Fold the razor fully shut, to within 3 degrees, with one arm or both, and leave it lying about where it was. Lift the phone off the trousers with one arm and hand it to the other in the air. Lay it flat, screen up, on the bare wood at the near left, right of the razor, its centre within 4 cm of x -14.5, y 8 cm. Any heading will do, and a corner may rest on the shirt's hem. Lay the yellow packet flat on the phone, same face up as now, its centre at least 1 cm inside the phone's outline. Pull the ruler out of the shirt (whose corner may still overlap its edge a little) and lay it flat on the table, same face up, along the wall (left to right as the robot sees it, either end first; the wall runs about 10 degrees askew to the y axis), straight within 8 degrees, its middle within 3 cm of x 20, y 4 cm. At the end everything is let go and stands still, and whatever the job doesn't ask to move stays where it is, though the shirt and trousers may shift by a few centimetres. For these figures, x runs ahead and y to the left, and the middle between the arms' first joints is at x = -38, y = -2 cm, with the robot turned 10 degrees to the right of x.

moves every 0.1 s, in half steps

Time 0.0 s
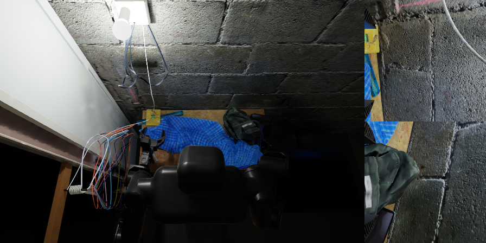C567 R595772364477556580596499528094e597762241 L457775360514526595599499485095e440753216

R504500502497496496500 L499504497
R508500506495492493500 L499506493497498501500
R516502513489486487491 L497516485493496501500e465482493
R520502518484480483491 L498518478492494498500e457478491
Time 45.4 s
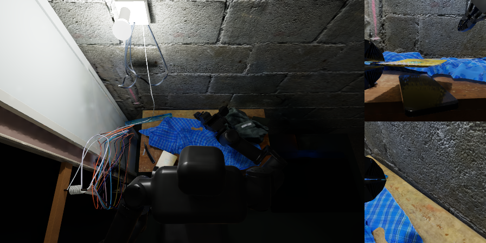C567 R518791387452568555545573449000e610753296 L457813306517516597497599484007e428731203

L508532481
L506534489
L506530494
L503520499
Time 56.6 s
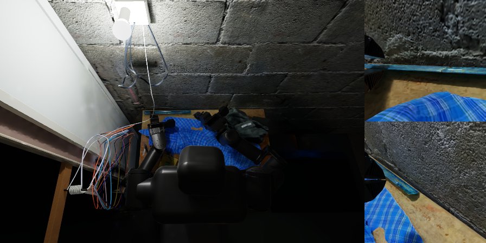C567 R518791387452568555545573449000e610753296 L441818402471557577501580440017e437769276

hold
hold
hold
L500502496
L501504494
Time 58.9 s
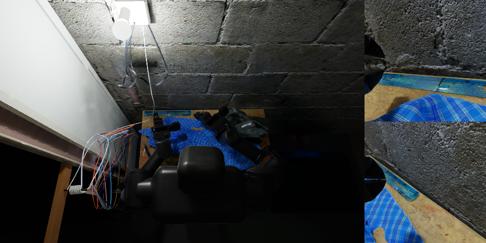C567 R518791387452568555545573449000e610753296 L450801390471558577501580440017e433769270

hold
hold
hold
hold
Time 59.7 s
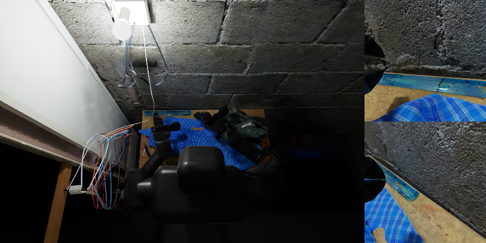C567 R518791387452568555545573449000e610753296 L450801390471557577501580440017e433769270

hold
hold
hold
hold
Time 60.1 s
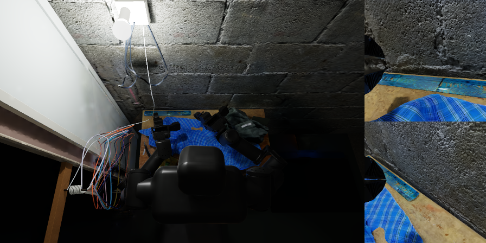C567 R518791387452568555545573449000e610753296 L450801390471557577501580440017e433769270

done
